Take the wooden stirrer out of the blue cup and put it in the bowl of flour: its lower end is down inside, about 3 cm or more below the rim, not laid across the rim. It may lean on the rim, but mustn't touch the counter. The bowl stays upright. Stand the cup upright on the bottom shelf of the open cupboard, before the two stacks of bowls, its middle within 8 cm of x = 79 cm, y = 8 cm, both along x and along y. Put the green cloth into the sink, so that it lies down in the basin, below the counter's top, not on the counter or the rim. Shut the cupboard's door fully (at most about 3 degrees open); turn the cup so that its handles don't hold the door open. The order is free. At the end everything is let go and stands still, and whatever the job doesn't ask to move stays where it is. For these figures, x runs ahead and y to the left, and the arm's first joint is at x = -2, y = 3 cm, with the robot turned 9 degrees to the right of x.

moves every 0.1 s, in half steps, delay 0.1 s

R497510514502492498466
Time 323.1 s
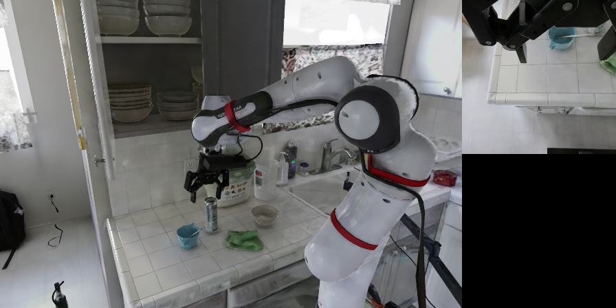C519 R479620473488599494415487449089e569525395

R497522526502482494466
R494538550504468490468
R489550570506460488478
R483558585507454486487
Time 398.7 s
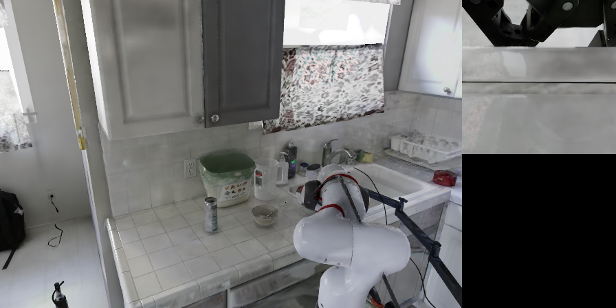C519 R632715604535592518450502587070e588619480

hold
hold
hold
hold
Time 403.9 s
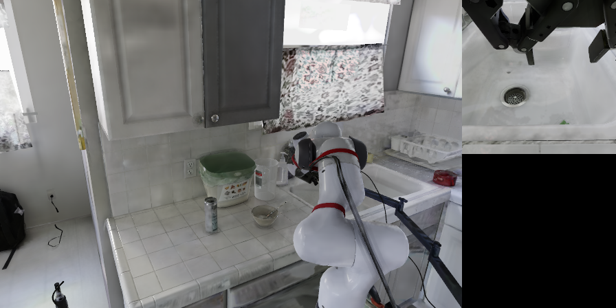C519 R620671606544587522452502588072e579579478

done
